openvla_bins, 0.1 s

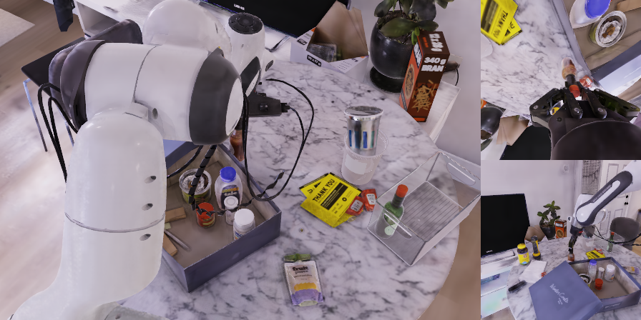R -5 -113 1221, -4 46 89, -100 3 -6, 26. Camera 1039, 0 -65 -76

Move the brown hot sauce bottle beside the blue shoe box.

128 129 129 128 128 128 0
